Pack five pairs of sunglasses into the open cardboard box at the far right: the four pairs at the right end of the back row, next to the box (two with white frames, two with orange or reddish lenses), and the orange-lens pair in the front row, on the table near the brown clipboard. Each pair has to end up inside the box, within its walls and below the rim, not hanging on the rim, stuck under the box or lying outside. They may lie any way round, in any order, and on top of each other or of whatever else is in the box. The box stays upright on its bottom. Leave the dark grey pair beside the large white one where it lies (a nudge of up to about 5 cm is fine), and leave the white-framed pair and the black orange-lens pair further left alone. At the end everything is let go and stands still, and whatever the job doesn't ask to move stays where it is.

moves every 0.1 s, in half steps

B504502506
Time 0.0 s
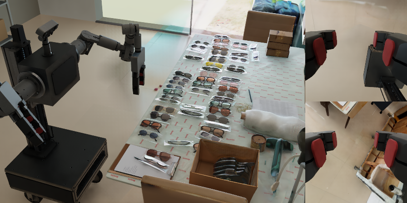C533 R370746557552584482520468408106e257692575 L477812767500600500469500405106e460749812 E500532

L501498496 B509504512
L501498496 B513506516
B517508520
B518510521
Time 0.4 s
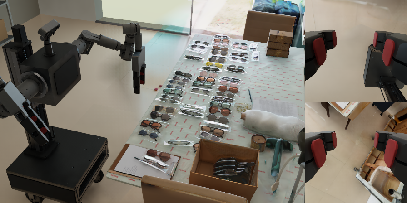C533 R375746558552584483522468408106e261692574 L478812770500600500471500404106e460749814 E500532

B518510522
B518510522
B518510522
B518510522
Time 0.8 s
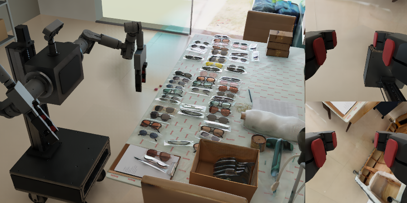C533 R387746560553584485526468409106e272692572 L480812777500600500475500403106e460749820 E500532

B518510522
B518510522
B518510522
B518510522
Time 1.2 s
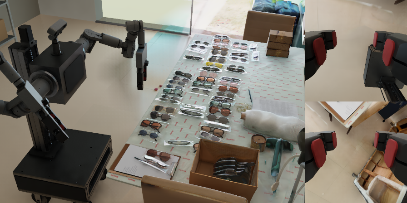C533 R397746563553584487529468410106e282692570 L482812783500600500479500402106e461749825 E500532

B518510522
B519510522
B519510522
B519510522
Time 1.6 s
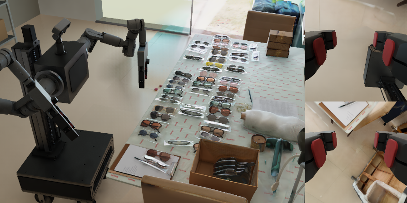C533 R407746566554584489533468411106e292692569 L484812789500600500482500402106e461749831 E500532

B519510522
B518510522
B518510522
B518510522
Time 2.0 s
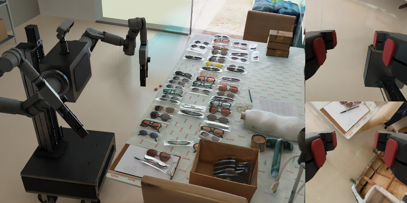C533 R416746569554584491536468412106e300692568 L486812795500600500486500401106e461749835 E500532

B518509522
B518509522
B518509522
B519510522
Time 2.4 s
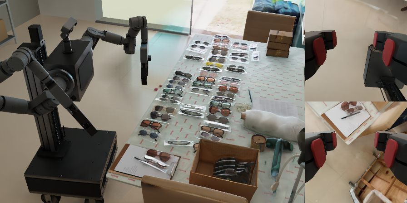C533 R427746573554584493539468414106e312692568 L487812802500600500490500401106e461749841 E500532

B519510523
B519510523
B519510523
B518510522
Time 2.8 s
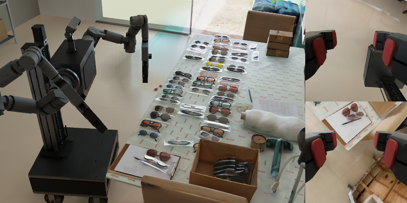C533 R436746577554584495542468415106e321692567 L488812808500600500493500400106e460749846 E500532

B518510522
B518510522
B518509522
B519509522
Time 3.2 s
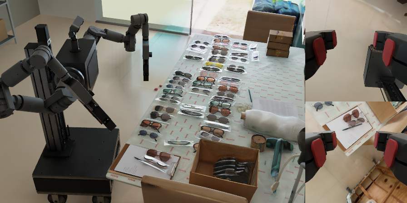C533 R445746582555584497545468417106e331692568 L489812814500600500497500400106e460749851 E500532

B519509522
B519510522
B519510522
B519510522
